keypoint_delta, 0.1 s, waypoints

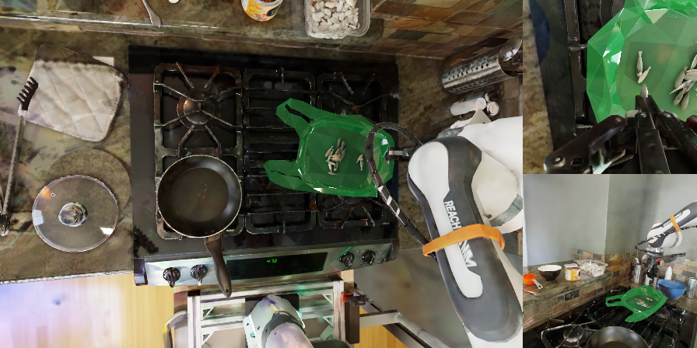R 456 601 35, 0 100 0, -100 0 3, 4. Camera 770, 21 98 -1, 98 -21 0

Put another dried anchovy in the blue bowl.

R590502473494500499503500503
